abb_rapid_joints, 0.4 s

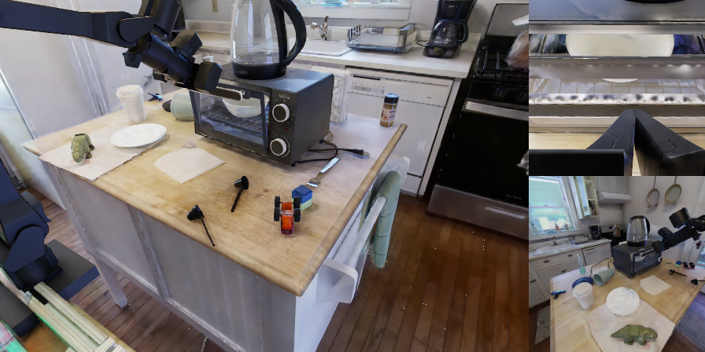R joints -5 92 78 -25 0 0, 467 -43 211, 79 -8 -61, -9 -100 0, 0. Camera -83 -542 419, 71 44 -55, 51 -86 -2
MoveAbsJ [-5.2,91.5,78.5,-24.6,0.1,0.0], vmax, fine, tool0;
g_MoveTo 0.0;

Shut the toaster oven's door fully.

MoveAbsJ [-5.2,94.5,80.0,-21.4,0.1,0.0], vmax, fine, tool0;
